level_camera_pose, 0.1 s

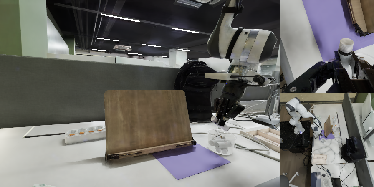R 321 159 529, -28 96 2, -9 -4 100, 23. Camera 311, 1 11 99, 100 -4 0
R580540382472596502491496600023

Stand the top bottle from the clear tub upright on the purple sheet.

R570541377437578500495496600000
